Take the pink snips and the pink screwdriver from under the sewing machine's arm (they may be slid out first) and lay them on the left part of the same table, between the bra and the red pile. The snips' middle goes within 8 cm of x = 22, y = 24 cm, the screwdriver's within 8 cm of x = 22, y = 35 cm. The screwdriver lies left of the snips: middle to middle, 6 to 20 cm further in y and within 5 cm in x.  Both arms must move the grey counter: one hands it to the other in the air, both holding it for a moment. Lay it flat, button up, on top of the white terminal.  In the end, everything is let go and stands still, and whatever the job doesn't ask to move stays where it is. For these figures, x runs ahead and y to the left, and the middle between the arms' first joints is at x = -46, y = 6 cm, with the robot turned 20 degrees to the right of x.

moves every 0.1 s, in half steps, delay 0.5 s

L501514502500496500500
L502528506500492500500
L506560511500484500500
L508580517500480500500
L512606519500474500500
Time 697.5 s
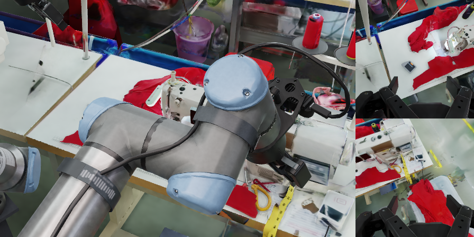C541 R546650390535588533568500426087 L420650524536587534570499428087

L512616521500470500500
L512624521500468500500
L512624521500468500500
L512624521501468502500
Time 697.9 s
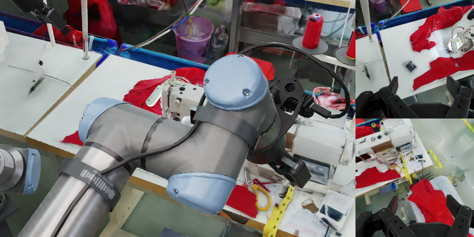C541 R546650390535588533568500426087 L421657525533587536574499433087

L513626523501468502500
L513626523500468500500
L512624521500468500500
L512624521500468500500
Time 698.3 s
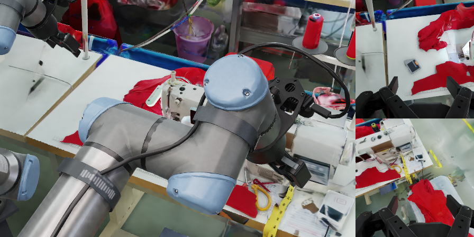C541 R546650390535588533568500426087 L423678529526587542586500448087

L512624521500468500500
L512624521500468500500
L510622520500468500500
L509604518500474500500
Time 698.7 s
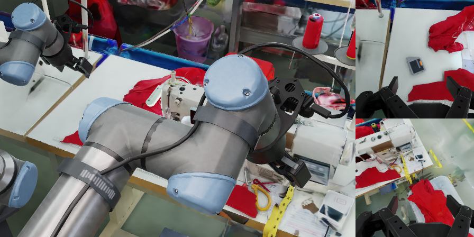C541 R546650390535588533568500426087 L425701534516587547594500467087

L508588514500478500500
L505556509500486500500
L504536505500490500500
L501512502
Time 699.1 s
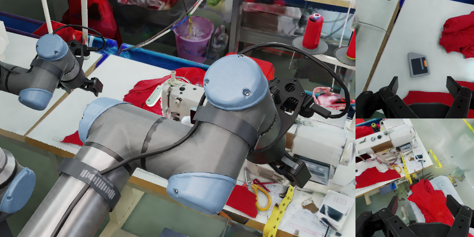C541 R546650390535588533568500426087 L427723538506587550599500487087

L501506502
hold
hold
hold
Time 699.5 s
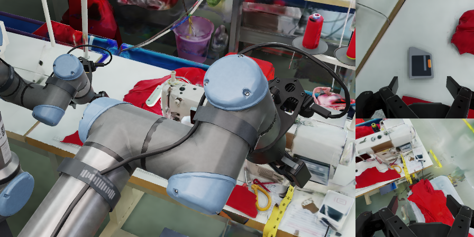C541 R546650390535588533568500426087 L428738540500587550600500500087

hold
L502516506
L503534513
L504556522
L504564525
L504556522
L502542516
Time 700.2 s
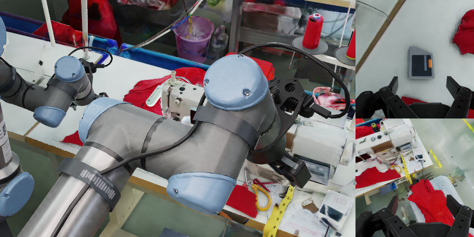C541 R546650390535588533568500426087 L428739541499587550600500501087

L503530513
L500530513
L501518507500502500460
L500508503500502500460
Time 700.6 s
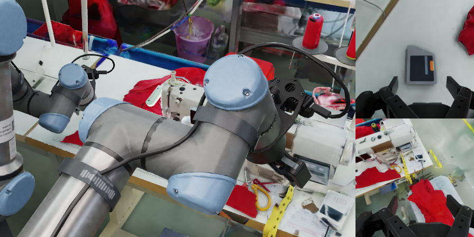C541 R546650390535588533568500426087 L429749544499587550600500501087

L500498500500500500460
L500500500500500500470
L500500500500500500471
L500500500500500500471
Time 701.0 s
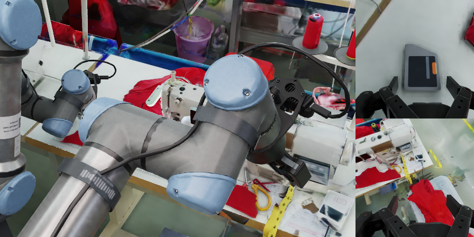C541 R546650390535588533568500426087 L429755547499587550600500501086

L500482497500500500471
L500464497
L508436484500510500490
L515424471500518500490
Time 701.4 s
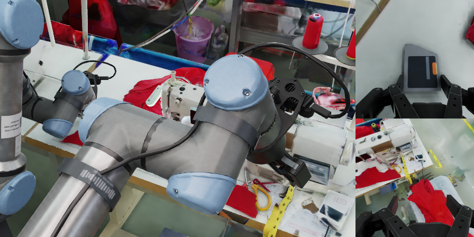C541 R546650390535588533568500426087 L429755547500587550600500500068

L522424457500526500490
L523436454500528500490
L517456464500522500490
L512468473500516500490
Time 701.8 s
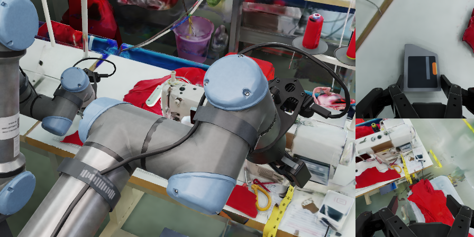C541 R546650390535588533568500426087 L429751546500587550600500500068

L505488486500508500490
L502496493
hold
hold
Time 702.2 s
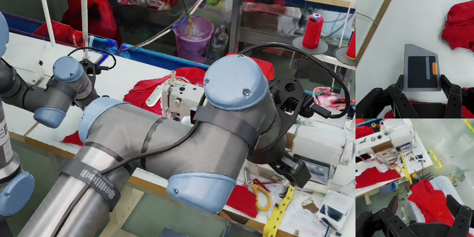C541 R546650390535588533568500426087 L433738539507587549599500485068

hold
hold
R493504508500494500500 L502496493500506500490
R488508517500490500500 L507490487500514500490
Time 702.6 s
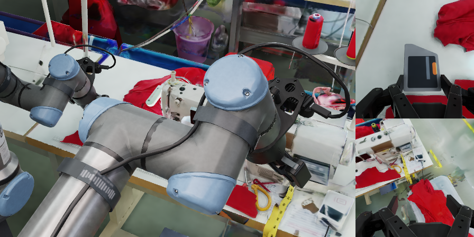C541 R546650390535588533568500426087 L434736537510587549598500479068

R469516539503478500500 L516480472500530500490
R459524555503470500500 L521474461500544500490
R440534577506454501500 L526468449500556500490
R432540588506446501500 L528466445501560502490
R422544599506440501500 L533464441501564502490
R422546601506440501500 L531462443500564500490
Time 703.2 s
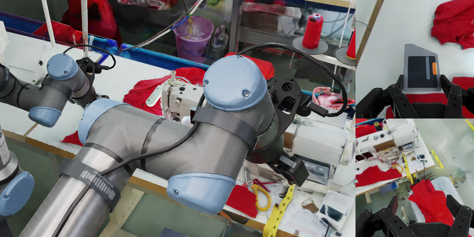C541 R544651393533587535572501430087 L435734535514587548596500471068

R420546603506440501500 L531462443500564500490
R422546601506440501500 L531462443500562500490
R419546601503440500500 L531460443500564500490
R420548600504440502500 L531460443500564500490
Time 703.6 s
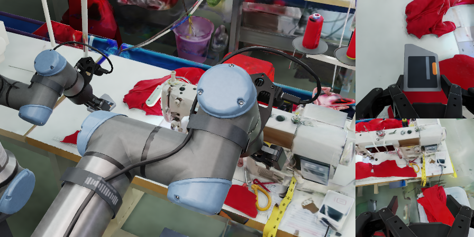C541 R534657406522586546588503452087 L440729526529587541582501442068

R420548600506440501500 L531458443500564500490
R422546599506440501500 L531460443500564500490
R420546600506440501500 L531460443500564500490
R420544600506440501500 L531462443500564500490
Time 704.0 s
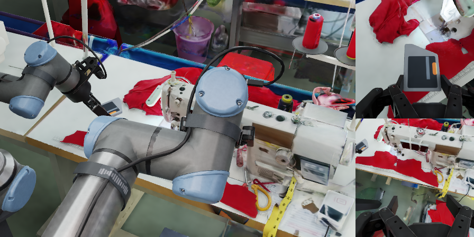C541 R519665425503584553599504489087 L445722515542587526552501415068

R420544600506440501500 L531460443502564499490
R420544600506440501500 L530460444500562500490
R420544600506440501500 L525466450500554500490
R420544600506440501500 L521472458500544500490
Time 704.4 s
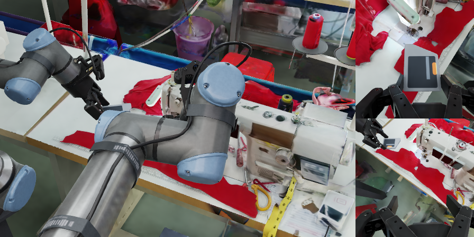C541 R505673443482583553596504527087 L451715505549587507514500401068

R426540593506444501500 L513482475500528500490
R431540587506448501500 L509488485500518500490
R446530565506460501500 L504496495500506500490
R456524552503468500500
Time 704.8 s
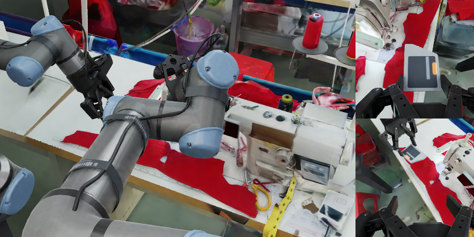C541 R489683463460581543576503565087 L457708493547587485470500405068

R476514528501482502500
R486508518500488500500
R496502505
R498500504
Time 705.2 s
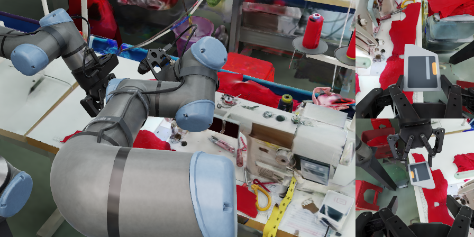C541 R476690479447579531551501586087 L458705490545587479457500410068

hold
hold
hold
hold
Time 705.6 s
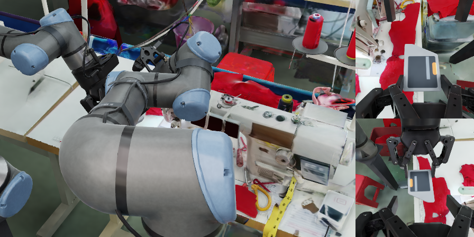C541 R473692482444579526543500590087 L459705490545587479457500410068

R491514505
R483528508
R471550512
R465560514
R467556513
R473542511
R481530508
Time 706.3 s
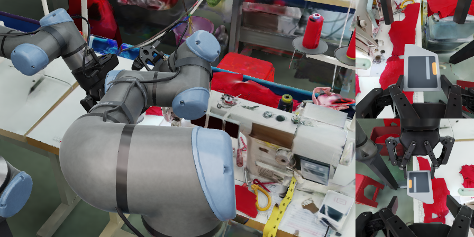C541 R471693484444579526543500590087 L459705489545587479457500410068

R482526506
R491516502500500500460
R497508500500500500460
R500504497500500500460
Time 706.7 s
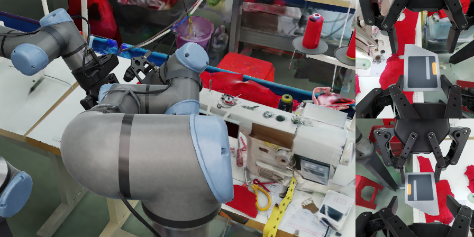C541 R466702486444579526543500590087 L459705489545587479457500410068

R500502497500500500470
R500502497500500500472
R502502499500500500472
R502502499500500500472
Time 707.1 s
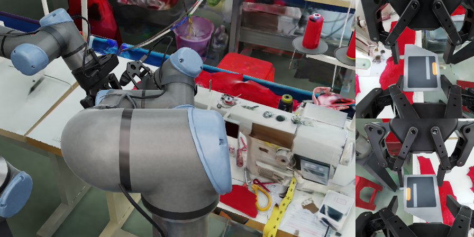C541 R464705487444579526543500590079 L459705489545587479457500410068

hold
hold
hold
L500500500500500500519
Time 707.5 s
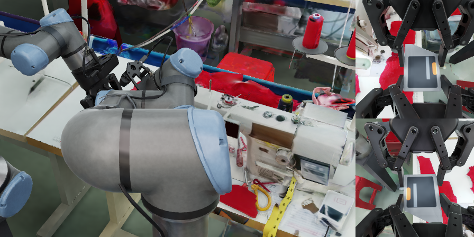C541 R464706487444579526543500590068 L459705489545587479457500410068

L500498500500500500519
L500500500500500500519
L500500500500500500513
L492482506
L482466509
R514500489498506501490 L479442519501498502500
R530502480498510501490 L482436522500494503500
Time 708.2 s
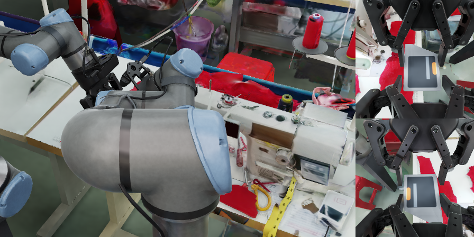C541 R464706487444579527543500590068 L459705489545587479457500410086

R559502459500520500490 L513442533502482509500
R580500446502524499490 L542458538501472514500
R601502432502532499490 L582466547503458520492
R609502428500534500490 L597466554503452523492
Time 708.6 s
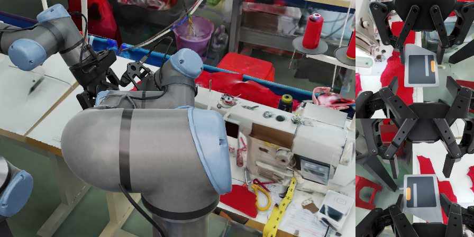C541 R464706487444579526543500590068 L457701490545587479457500410087

R614506429501540502490 L609468559502446526488
R616508430501540502490 L611472561502446526500
R617512432502544499490 L612480560500444526491
R618514434500546500490 L615488557498444524495
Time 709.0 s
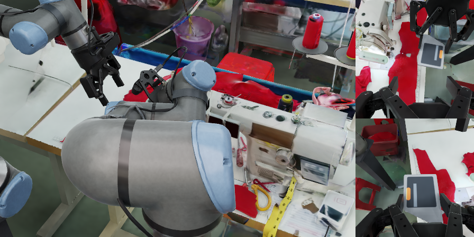C541 R475707479448579533554500584068 L461692496542590485469498405087

R618518436500552500490 L614500556494444525500
R619522438500552500490 L616508554494444525500
R620522440502554499490 L613520554492444522500
R621522441502554499490 L614526553490444520500
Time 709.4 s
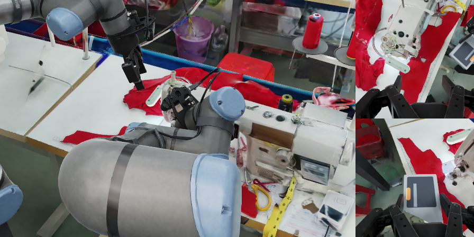C541 R496709466457579544573501569068 L480686507530596498503498400075

R620522440500554500490 L612536550488444520500
R620526440500554500490 L611544548486444521500
R622526438500554500490 L599562542483444521500
R622526438500556500490 L591572538480446520500
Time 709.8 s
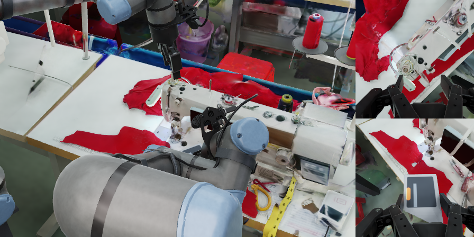C541 R518713454474579555591501542068 L501686517514599503538497408070

R617524439500554500490 L571596526475448520500
R616524440500552500490 L558608519472448519500
R596520451500542500490 L536622507471450518500
R581516460500536500490 L526626505469454516500
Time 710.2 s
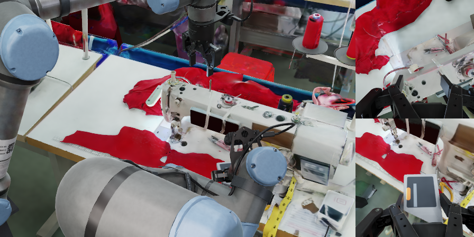C541 R540718443494579561600500509068 L522692526501600498568498427070

R550508476502522499490 L518628491467456513500
R533504487502514499490 L518626484469456512500
R513498497 L515608471473460508500
R506498501 L513594467478466507500
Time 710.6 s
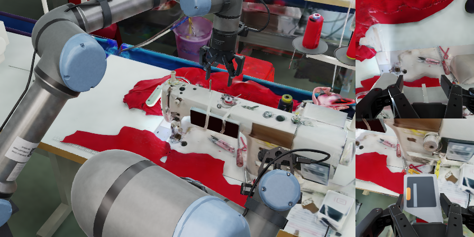C541 R564723431517579558596500472068 L536712531492597478591498458070

R501496502 L509562473484476502500
L505544481488484501500
L501520492496492501500
L500506497
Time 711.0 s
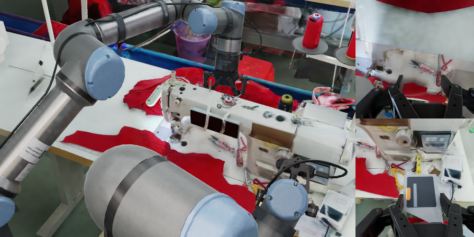C541 R570724427523579557593500462068 L539731529493591460598499481070

hold
hold
hold
hold
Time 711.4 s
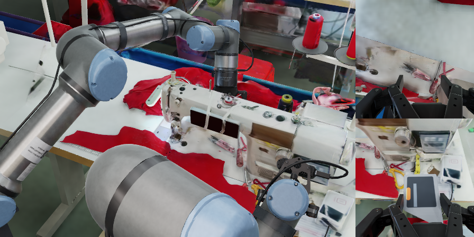C541 R570724427523579557592500462068 L541743524498587450600500496070

hold
R518508504500502500490 L496508485494498499500
R533516507500504500490 L492518471490496500500
R568534513500510500490 L487530447484492499500
R589544517500512500490 L485536438483490501500
R612554520498514501490 L488536446484490499500
R614556520498514501490 L493530462490494500500
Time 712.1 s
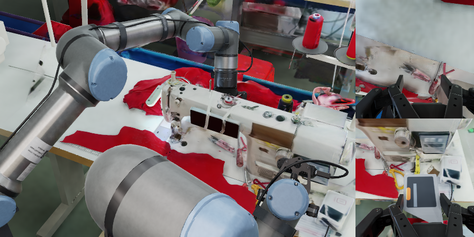C541 R571724428524579557592500462068 L541743524498587450600501497070

R608556522498514501490 L498526478
R600554524500512500490 L499526483
R578546528500508500490 L501514492500500500488
R562540531 L499506496500500500488
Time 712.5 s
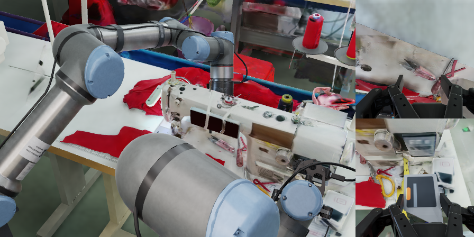C541 R584730430527579556590500456068 L538749515501582442600501502070

R540536535498504501490 L499498498500500500475
R531536537 L499496498500500500485
R518530529 L500496500500500500469
R511526517 L500496500500500500481
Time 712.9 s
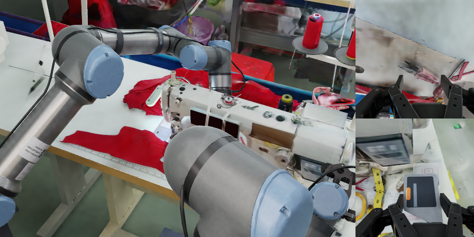C541 R603739435531579553586500449068 L538753511502580440600500503070

R504516505 L500498500500500500460
R501510502 L500498500500500500472
R500504500500500500520 L500498500500500500476
R499504498500500500520 L500498500500500500484
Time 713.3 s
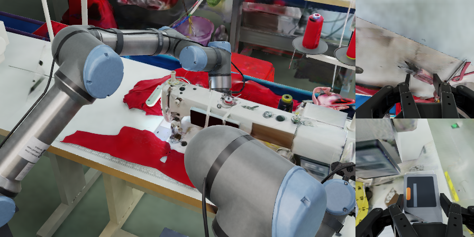C541 R611745442533579552585500447068 L538753511502580440600500503042

R499504498500500500520 L500486510500500500485
R499504498500500500514 L499474521500502500485
R494488492 L496464546507510499490
R489472483 L491462560512518499490
